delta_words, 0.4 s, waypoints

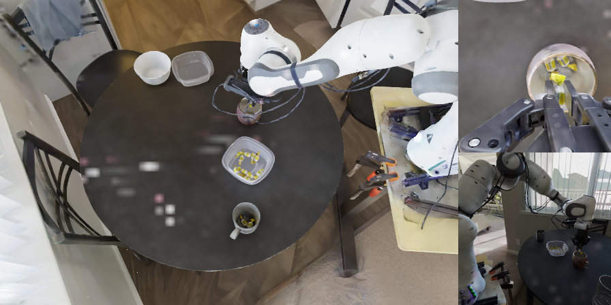R 79 912 684, 2 100 0, -88 2 48, 15. Camera 1053, -1 89 46, 100 1 0

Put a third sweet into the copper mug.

R left 5 down 46 away 7 tipleft 1 close 15
